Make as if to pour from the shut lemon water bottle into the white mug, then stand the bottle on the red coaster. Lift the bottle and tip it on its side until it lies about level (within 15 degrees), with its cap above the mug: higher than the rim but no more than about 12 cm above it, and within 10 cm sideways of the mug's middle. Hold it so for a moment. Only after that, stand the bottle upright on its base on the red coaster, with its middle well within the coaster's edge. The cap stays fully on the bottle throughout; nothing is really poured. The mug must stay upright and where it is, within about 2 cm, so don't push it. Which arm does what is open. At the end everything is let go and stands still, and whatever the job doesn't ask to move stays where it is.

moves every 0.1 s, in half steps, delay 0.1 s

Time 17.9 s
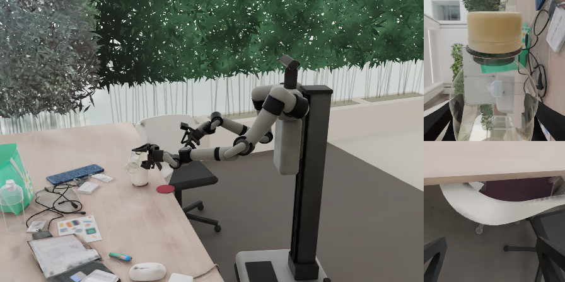C520 R456711799426567505489481597089e569694804 L405689711400500497500600500060e533668694

L498496502
L498496502
hold
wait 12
L510490501508502501490
L518480501518504499490
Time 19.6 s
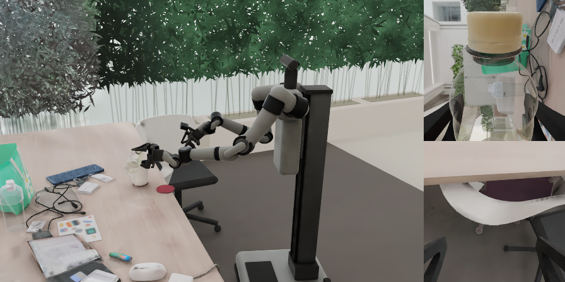C520 R456711799426567505489481597089e569694804 L404688712400500498500600501060e533669694

L526478504528506498490
L531490492532506497490
L541494495543508495490
L546490502551512494490e557560493
L550486504555512494490e560558503
